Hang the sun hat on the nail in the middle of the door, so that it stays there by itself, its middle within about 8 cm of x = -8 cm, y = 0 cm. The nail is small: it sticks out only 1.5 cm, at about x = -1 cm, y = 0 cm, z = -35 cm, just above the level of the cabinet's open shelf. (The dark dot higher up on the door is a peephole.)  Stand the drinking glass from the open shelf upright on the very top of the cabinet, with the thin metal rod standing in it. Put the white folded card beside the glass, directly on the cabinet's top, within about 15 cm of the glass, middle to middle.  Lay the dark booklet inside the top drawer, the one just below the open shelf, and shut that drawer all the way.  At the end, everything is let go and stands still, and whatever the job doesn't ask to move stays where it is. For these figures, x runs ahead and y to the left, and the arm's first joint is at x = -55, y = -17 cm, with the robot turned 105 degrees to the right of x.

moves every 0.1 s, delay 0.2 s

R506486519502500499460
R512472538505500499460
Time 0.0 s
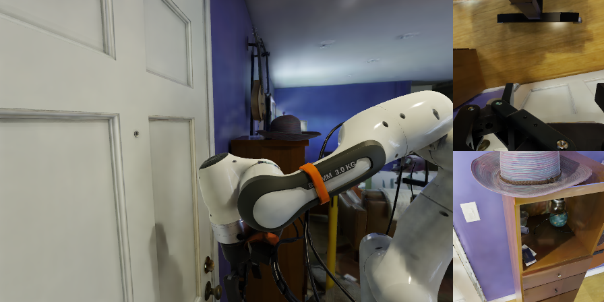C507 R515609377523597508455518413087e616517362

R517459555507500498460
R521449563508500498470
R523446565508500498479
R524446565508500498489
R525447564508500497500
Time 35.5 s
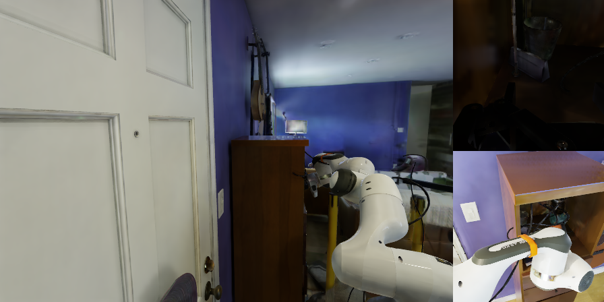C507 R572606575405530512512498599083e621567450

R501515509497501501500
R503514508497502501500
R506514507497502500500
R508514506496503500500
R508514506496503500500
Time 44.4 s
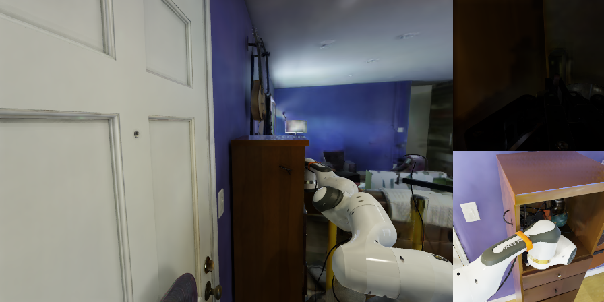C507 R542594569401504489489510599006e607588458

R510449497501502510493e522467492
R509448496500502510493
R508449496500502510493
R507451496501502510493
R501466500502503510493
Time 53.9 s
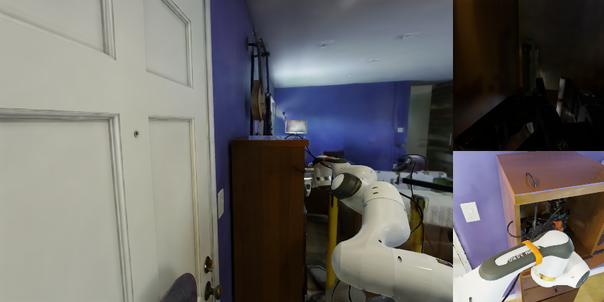C507 R563593574400507507507500600026e623574452

R502499502
R502499502
R501498501
R500498501
R513496500
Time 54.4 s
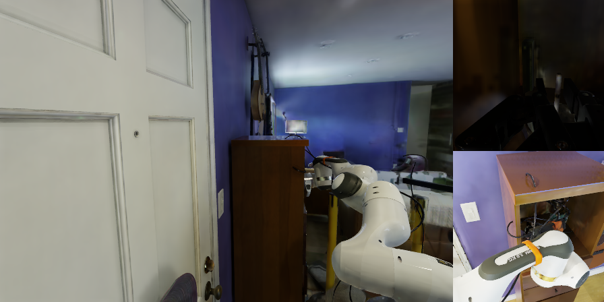C507 R564594574401508508508501600026e623573451

R526495499
R538498498500500498510
R544500496500500496510
R534502495500498495507
R527509493499498490525
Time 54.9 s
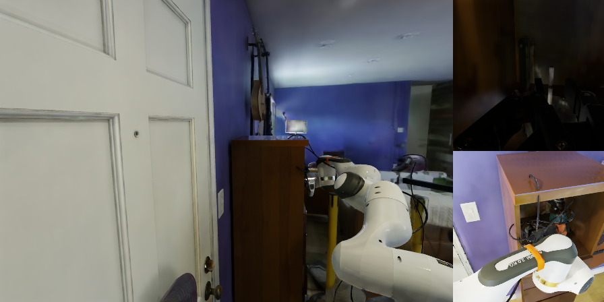C507 R570594575401508510510501599032e625573450

R520513494499498487525
R516516493499499485522
R511511494499498488513
R510511494499499488530e495491499
R508512495498499489525
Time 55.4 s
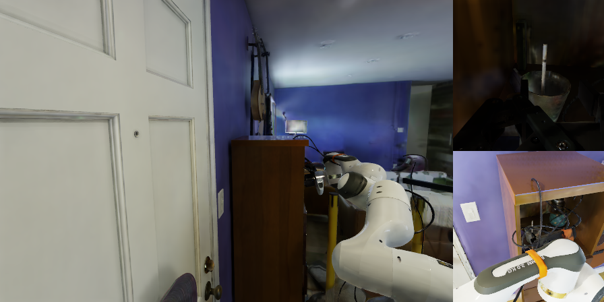C507 R581596574403519512512500599059e628572449

R506513494498499489522
R504511495498498490513
R503512495498498491500
R503512496498499491500
R503512496499499491500
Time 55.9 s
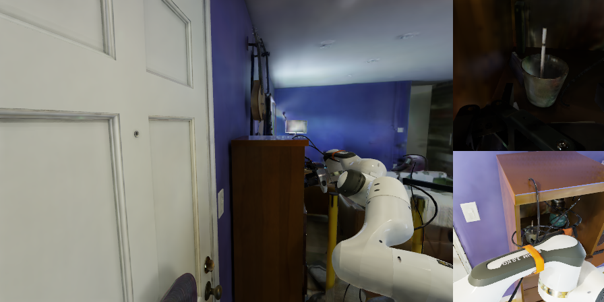C507 R586599573405529513514500599087e628568448

R501510497499499492500
R498507498499499494500
R496506498499499496500
R496506499499499496500
R496507499500499497500
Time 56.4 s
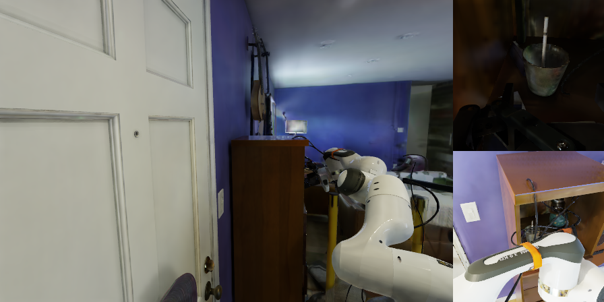C507 R588600573407535513514500599087e627566447

R496506500500498497500
R496505500
R497503500
hold
R501499501
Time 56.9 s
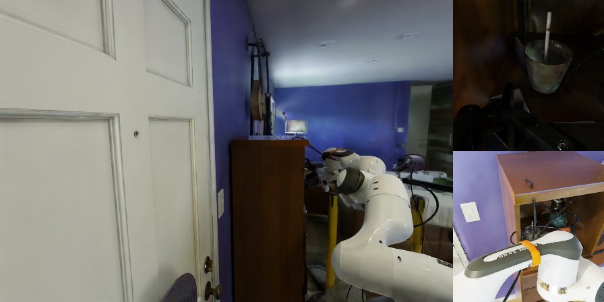C507 R586602572408537512513501599087e627566447

R502498501
R502499501
hold
hold
hold
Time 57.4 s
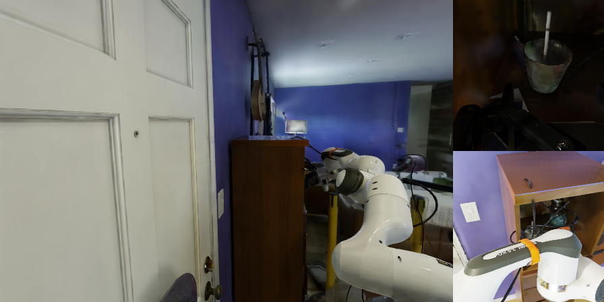C507 R587602572408538512513500599087e626566448

hold
hold
hold
hold
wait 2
R499498500
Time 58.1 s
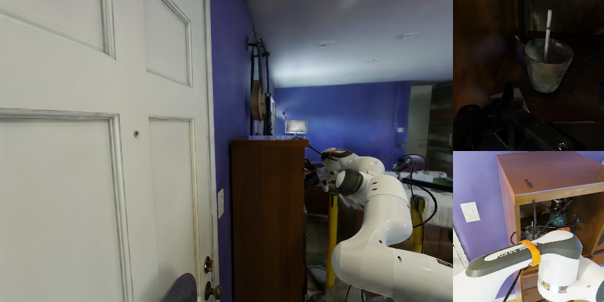C507 R587602572408537512512500599087e626567448

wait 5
R491505503500500504500
R482511506500499507500
R473516509501498510500
R469518512502498512500
R469513513502499510500
